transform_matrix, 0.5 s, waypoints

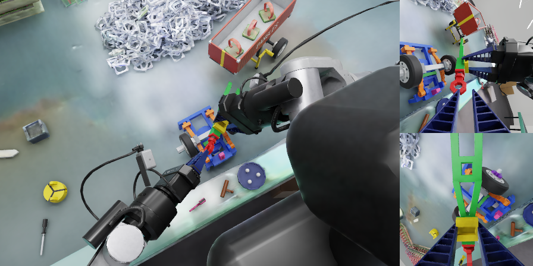R 335 -43 177, 40 30 -87, -71 -50 -49, 33. L 279 42 204, 45 -85 -28, -30 -44 85, 23. Camera 92 151 918, 31 -17 -94, -48 -88 0
right matrix: 0.579 -0.713 0.396 0.335 -0.815 -0.497 0.297 -0.043 -0.015 -0.495 -0.869 0.177; gripper: 0.033
left matrix: 0.843 -0.297 0.449 0.279 0.298 -0.438 -0.848 0.042 0.448 0.849 -0.281 0.204; gripper: 0.023

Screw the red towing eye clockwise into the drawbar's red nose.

right gripper: 0.000
left matrix: 0.728 -0.278 0.626 0.270 0.494 -0.421 -0.761 0.042 0.475 0.863 -0.169 0.184; gripper: 0.022
